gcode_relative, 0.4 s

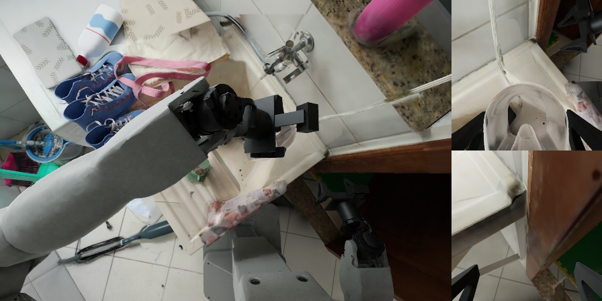R 360 -254 273, 78 -3 -62, -2 -100 2, 89. L 492 5 517, -2 -70 -71, -100 5 -1, 73. Camera 410 147 933, 11 -5 -99, -3 -100 4

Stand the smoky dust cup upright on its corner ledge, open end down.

T2 G91 G1 X-13.9 Y-47.9 Z-5.0 A0.1 B0.9 C4.8 S58.4
